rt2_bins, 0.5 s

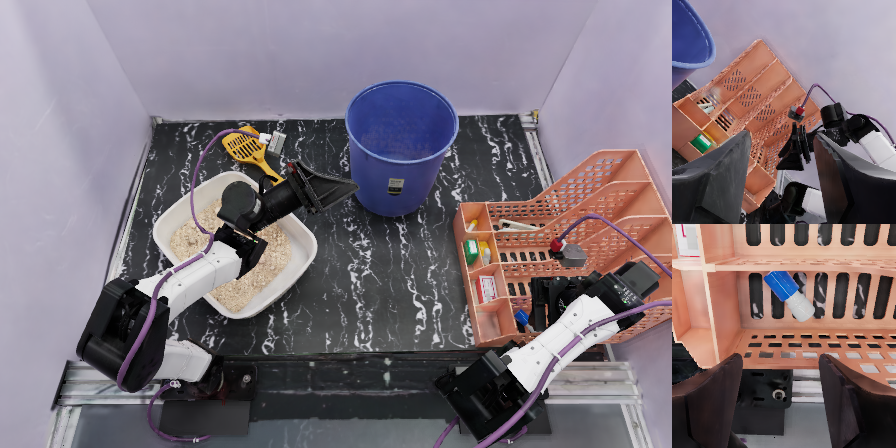R 102 -390 122, 45 1 -89, 3 -100 0, 57. L 283 8 332, 43 -87 26, -64 -9 77, 45. Camera -182 27 972, 51 1 -86, 0 -100 -1

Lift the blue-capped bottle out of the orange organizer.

0 153 120 107 124 116 125 88 128 128 128 128 129 127 118
